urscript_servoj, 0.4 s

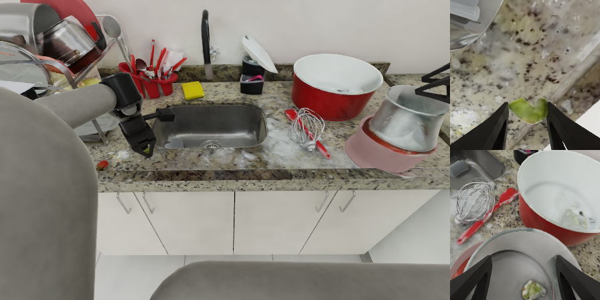R joints -21 68 2 -81 37 9 -69, 592 -435 231, 59 62 -52, 77 -63 12, 60. L joints -46 56 -48 -98 4 60 -61, 516 310 63, 4 -4 -100, -80 -59 0, 35. Torso joints 688. Base. Camera 65 59 532, 70 3 -72, 2 -100 -2
servoj([-0.3607, 1.1886, 0.0413, -1.4137, 0.6414, 0.1563, -1.2115]) # right
rq_move(85) # right
servoj([-0.8071, 0.9756, -0.8363, -1.7071, 0.0629, 1.0474, -1.0683]) # left
rq_move(156) # left
set_torso([0.688])
set_base([0.000, 0.000, 0.0000])

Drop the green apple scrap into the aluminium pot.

servoj([-0.3442, 1.1624, 0.0412, -1.4876, 0.6451, 0.1063, -1.1479]) # right
rq_move(75) # right
servoj([-0.7934, 0.9841, -0.7659, -1.7335, 0.1817, 1.0296, -1.0933]) # left
rq_move(173) # left
set_base([0.000, 0.000, 0.0001])
